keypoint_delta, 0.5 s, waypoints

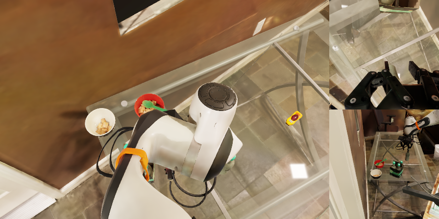R 89 742 230, -2 100 -1, -1 1 100, 47. Camera 958, 0 89 45, 100 1 0

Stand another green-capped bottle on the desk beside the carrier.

R405501488503502498505500507
